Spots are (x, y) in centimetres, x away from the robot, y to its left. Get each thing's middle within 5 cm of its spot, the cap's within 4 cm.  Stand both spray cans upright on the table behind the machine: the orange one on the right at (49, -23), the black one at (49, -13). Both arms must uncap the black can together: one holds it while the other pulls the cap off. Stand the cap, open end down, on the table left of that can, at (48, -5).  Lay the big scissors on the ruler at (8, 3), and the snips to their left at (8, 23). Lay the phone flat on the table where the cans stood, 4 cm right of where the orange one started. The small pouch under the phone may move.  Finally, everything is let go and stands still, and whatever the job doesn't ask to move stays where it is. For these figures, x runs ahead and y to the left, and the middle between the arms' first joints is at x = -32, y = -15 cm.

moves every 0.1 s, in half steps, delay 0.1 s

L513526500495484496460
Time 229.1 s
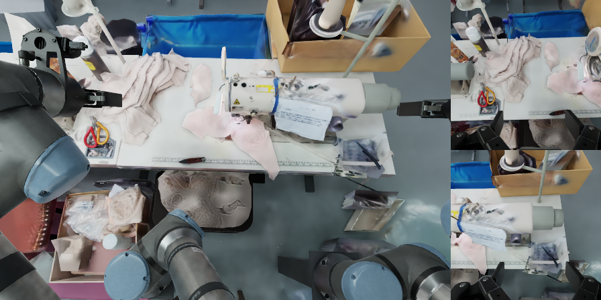C568 R607621322502587548600499497088 L428620328502587550600501495087

L526552501492468491460
L544590501486444485460
L558620500483426480490
L569640499480412477464
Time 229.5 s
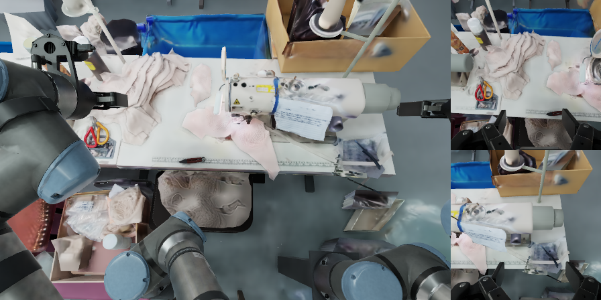C568 R607621322502587548600499497088 L431625328499588547600498507072

L577652500478404476481
L579658500478400476500
L582660499477398478500
L584662498476398476500
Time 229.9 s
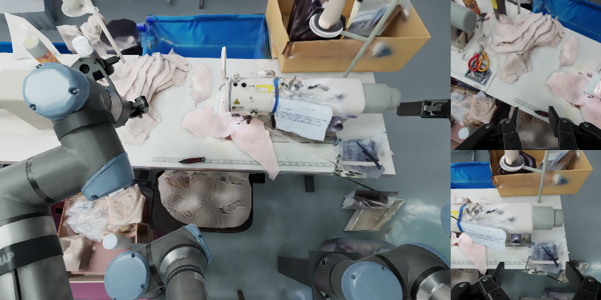C568 R607621322502587548600499497088 L439643328492593537589490544045

L584662498476398476500
L584662498476398476500
L585662496476398476500
L585664496476398476500
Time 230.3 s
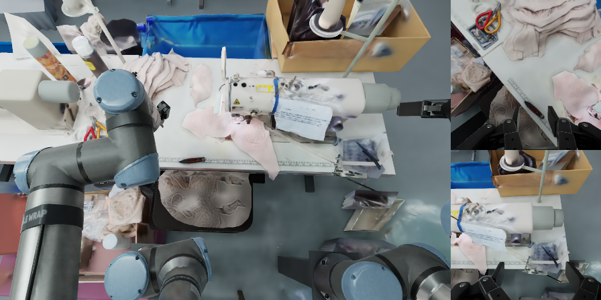C568 R607621322502587548600499497088 L449662328489597523562488578044

L585664496476398476500
L582672497476400476500
L580680495478402476500
L568684498480418480500
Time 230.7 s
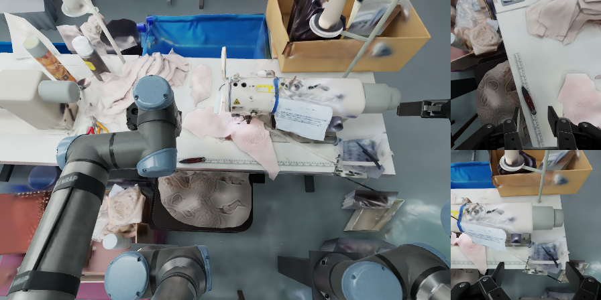C568 R607621322502587548600499497088 L459682328493599509523493597044

L555686497485434484500
L538668496489456488500
L524648497492472493500
L514604496495484496500
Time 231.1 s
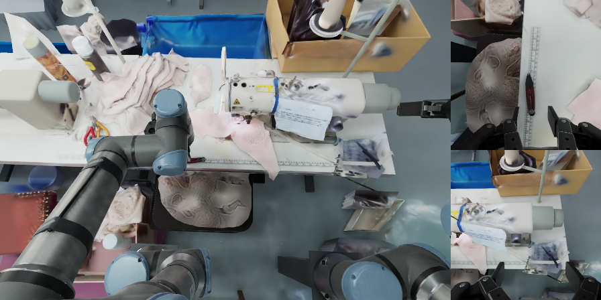C568 R607621322502587548600499497088 L466703327498600501493499600044

L508566497498492499500
L504538498
L504518498
L503510500
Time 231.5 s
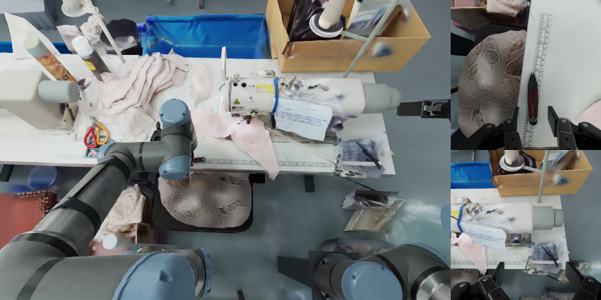C568 R607621322502587548600499497088 L467713327499600500489500599044

L501504498
hold
hold
hold
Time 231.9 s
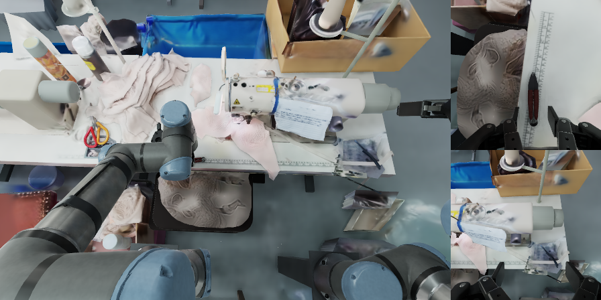C568 R607621322502587548600499497088 L468714327499600500488500599044

hold
L500510503
L500522503
L499532504
L499540504
L499542504
L500542503
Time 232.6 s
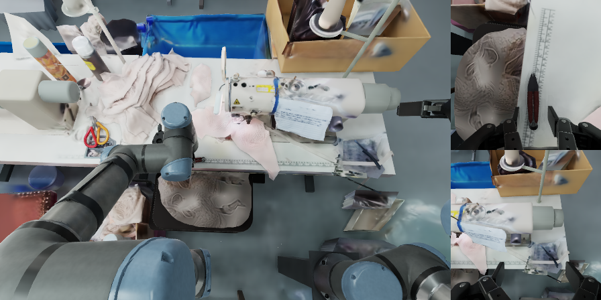C568 R607621322502587548600499497088 L467717327499600500488500599044

L500540503
L500538500
L500530500
L500520500
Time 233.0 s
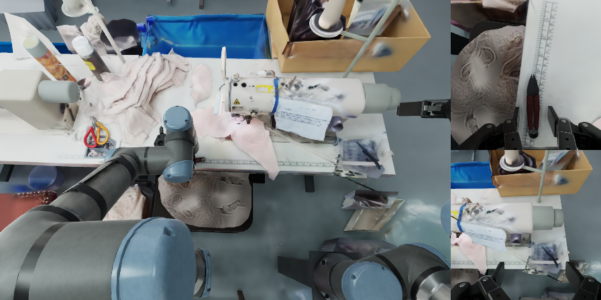C568 R607621322502587548600499497088 L467722328499600500488500599044

L500512500
L500506500
hold
hold
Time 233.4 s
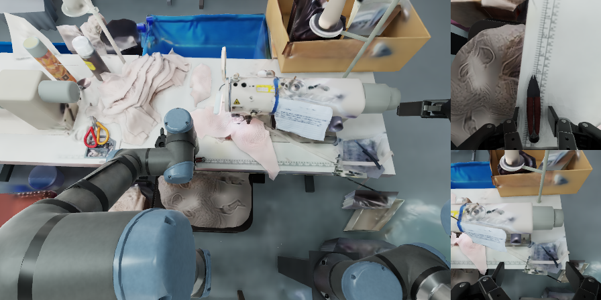C568 R607621322502587548600499497088 L467724328499600500488500599044

hold
hold
L500500500500498500460
L500500500500498500460
L500498500500498500460
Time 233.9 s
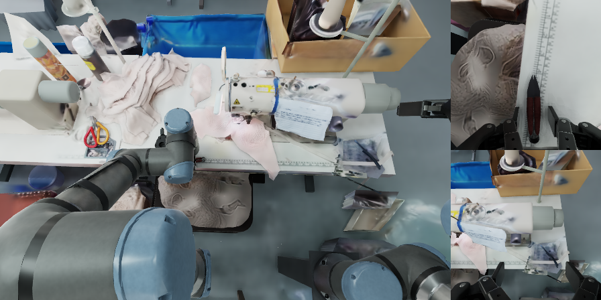C568 R607621322502587548600499497088 L468724328499600500488500599044

hold
L500498500500500500463
L500498500500500500479
L490468502500502500480
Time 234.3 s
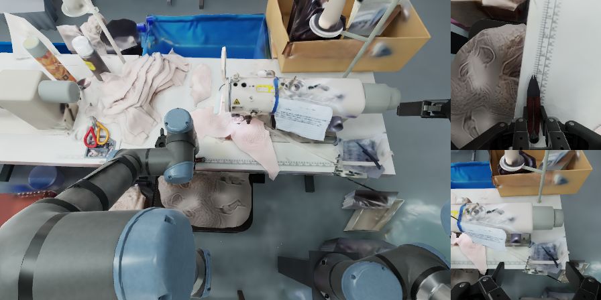C568 R607621322502587548600499497088 L468724327499600500488500599020

L482440503500502500480
L433432511500504500480
L387436518500506500490
L343454523500508500490
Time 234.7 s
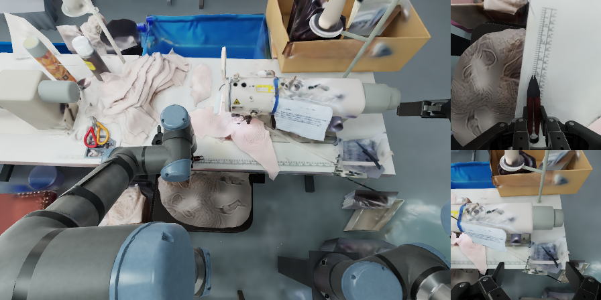C568 R607621322502587548600499497088 L465719328500600499488501599020

L312470526500508500490
L306484526500510500490
L308492524500510500490
L336510519500508500490
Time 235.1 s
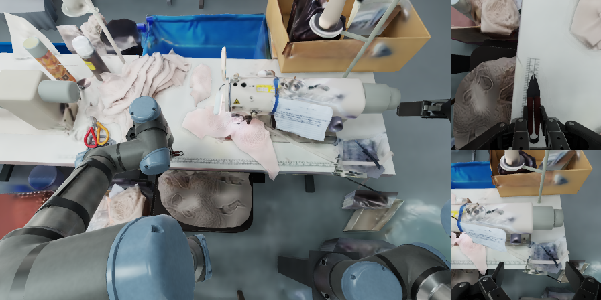C568 R607621322502587548600499497088 L445715331500600499492501600020

L362526516500506500490
L401540510
L433548508
L459550504
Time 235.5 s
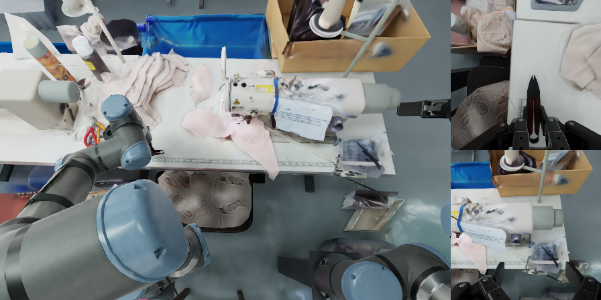C568 R607621322502587548600499497088 L427717333500600499494501600020

L477550502
L489538501
L494526500
L497516500
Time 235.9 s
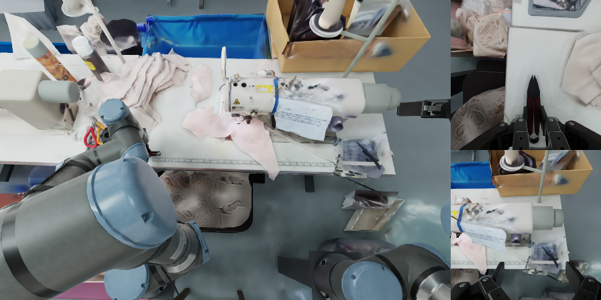C568 R607621322502587548600499497088 L424722334500600499494501600020

L498508499
L498504499
hold
hold
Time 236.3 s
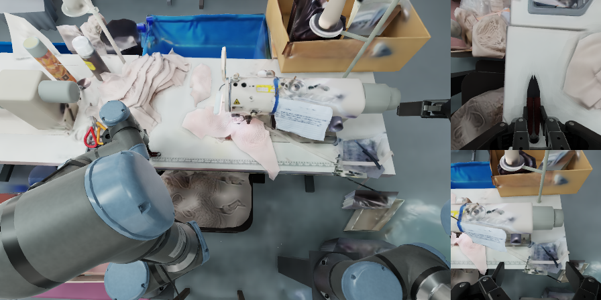C568 R607621322502587548600499497088 L424724333500600499495501600020

hold
hold
L500498500500500500540
L500496500500500500540
L500498500500500500540
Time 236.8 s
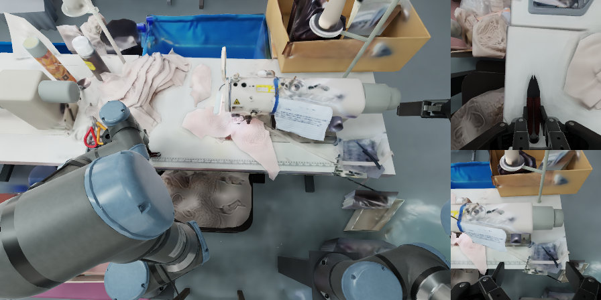C568 R607621322502587548600499497088 L424724333500600499495501600020

L499498502500500500540
L497466503500502500540
L496434507502502501540
L482394530504508511533
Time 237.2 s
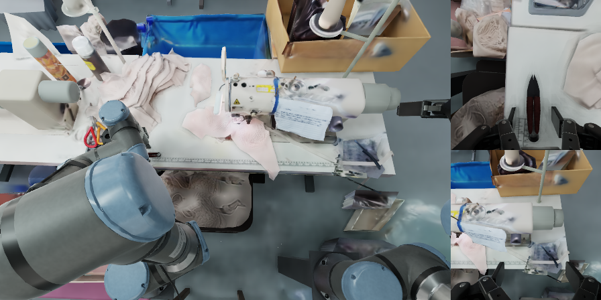C568 R607621322502587548600499497088 L423723333500600499495501600057

L470362553506512521528
L449356590510520535527
L433360621512526547520
L419370647517532557506
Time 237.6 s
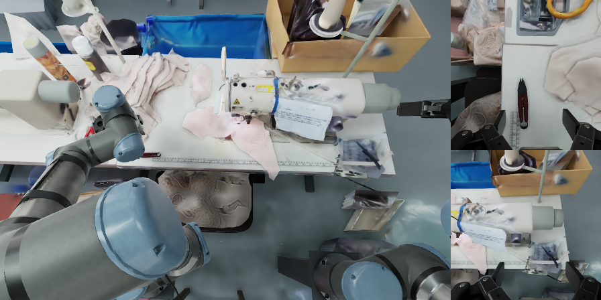C568 R607621322502587548600499497088 L420709339492600502499498600084

L410380663517534563500
L407396676519536567500
L405406684518538568500
L404422692518538568500
